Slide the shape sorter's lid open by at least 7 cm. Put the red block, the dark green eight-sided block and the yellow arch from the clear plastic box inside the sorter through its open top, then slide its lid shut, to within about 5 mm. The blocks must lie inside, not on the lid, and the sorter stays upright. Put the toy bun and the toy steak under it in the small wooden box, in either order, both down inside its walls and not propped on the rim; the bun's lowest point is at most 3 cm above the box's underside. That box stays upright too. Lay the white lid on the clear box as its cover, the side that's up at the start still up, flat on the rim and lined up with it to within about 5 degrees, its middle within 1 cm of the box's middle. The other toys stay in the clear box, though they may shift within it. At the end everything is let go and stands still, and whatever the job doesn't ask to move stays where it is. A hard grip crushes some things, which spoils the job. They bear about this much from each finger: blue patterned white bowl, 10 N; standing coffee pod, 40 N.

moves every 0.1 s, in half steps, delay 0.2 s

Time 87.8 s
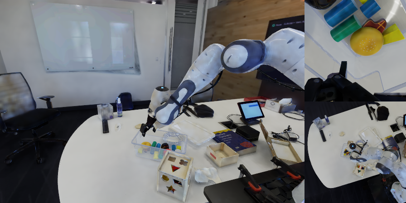C520 R498636459481596523422499438082e583508386

R472604534510492495500
R470604536510494495500
R474586535510496497500
R476568533508498498500
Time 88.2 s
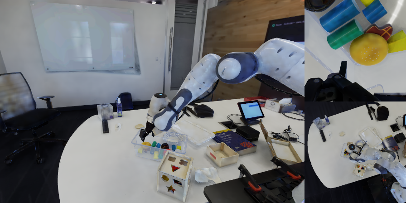C520 R496648461482596523424501435082e580518387

R480552529508498498500
R481544527506500498500
R491536519504500496500
R499530510504500494500
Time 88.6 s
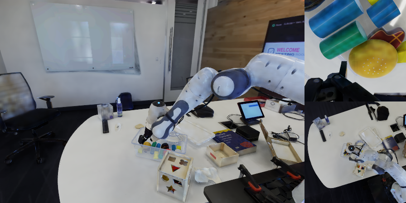C520 R494659464481595525424502435082e579531388

R502520506502500494500
R502510504502500494500
R502504504502500494500
R504504502502500494500
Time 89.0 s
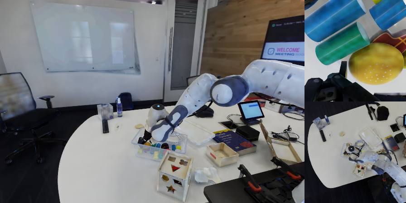C520 R493663465480595526424502435082e579537388

R504504500502500494500
R504504500502500494500
R504502500502500494500
R504502498
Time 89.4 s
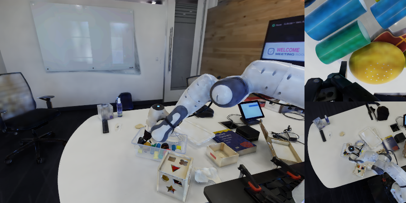C520 R493663466480595526424502435082e579538388

R504504498
R504504498
R504504498
R504504498
